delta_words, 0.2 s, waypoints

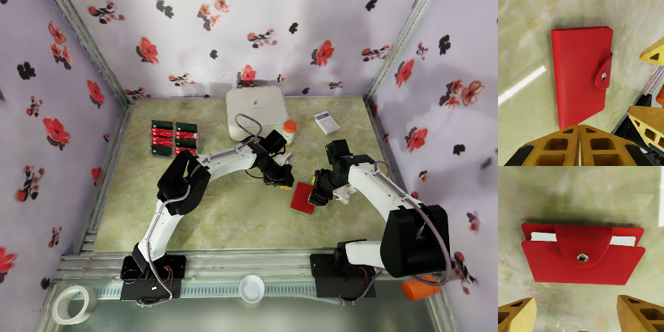R 225 781 351, -28 95 12, -30 3 -95, 55. L 145 785 372, 65 71 -26, 67 -70 -24, 0. Camera 851, 0 86 50, 100 0 0

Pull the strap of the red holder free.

R right 1 near 10 tipnear 2 close 1 L left 2 down 1 near 1 tipleft 1
